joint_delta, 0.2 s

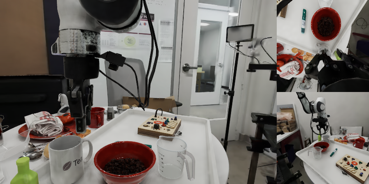R joints 7 40 9 -104 -9 143 -8, 621 184 156, -2 2 -100, -48 88 3, 46. Camera 348 474 310, 40 -90 -18, -91 -41 2

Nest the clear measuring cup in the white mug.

R474420495354520579534499
